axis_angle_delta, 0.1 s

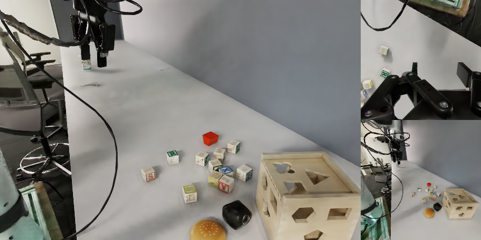R 297 54 327, -10 12 -99, -25 96 14, 64. Camera 110 -574 458, 52 73 -45, 81 -59 -4

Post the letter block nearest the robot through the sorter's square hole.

position: 1.9 -4.1 -4.3; rotation: -0.17 0.04 -0.98 19.7; gripper: 4.6
